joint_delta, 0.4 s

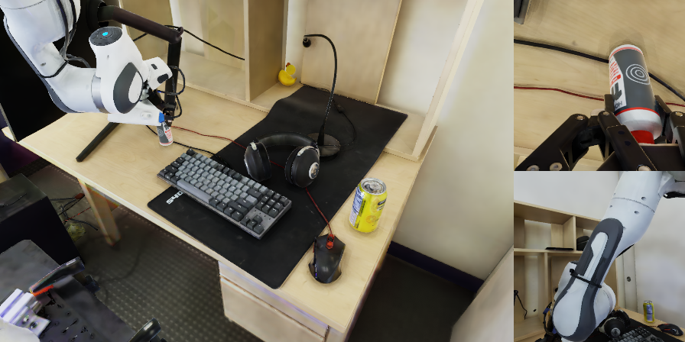R joints 24 35 0 -119 -3 182 1, 628 286 80, 41 19 -89, -42 91 0, 41. Camera 76 -456 624, 62 44 -64, 58 -82 -1

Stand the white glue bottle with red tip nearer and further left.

R497499503491500502499542
